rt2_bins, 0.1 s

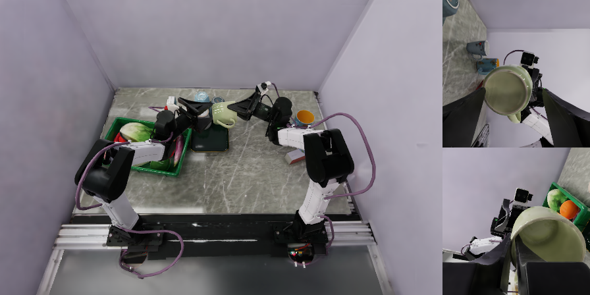R 422 -51 262, 46 88 12, 26 -1 -96, 8. L 421 38 229, 75 -66 -1, 0 -2 100, 88. Camera -124 9 863, 51 -3 -86, -2 -100 2

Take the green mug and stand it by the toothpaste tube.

0 124 118 123 118 129 126 255 131 129 128 138 127 128 0
